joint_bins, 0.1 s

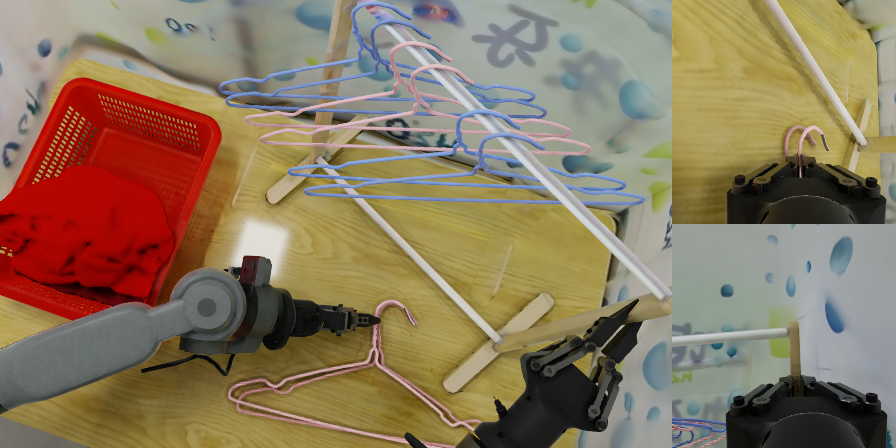R joints 93 -72 -152 129 11 -1 36, 472 -352 391, 91 -38 17, -38 -92 -5, 10. L joints 42 -68 24 -86 -103 26 -27, 419 -133 29, 30 -71 -64, 8 -65 76, 4. Camera 309 -111 967, 24 9 -97, 35 -94 0

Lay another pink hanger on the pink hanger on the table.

128 128 128 128 128 128 128 0 128 128 128 128 128 128 128 0
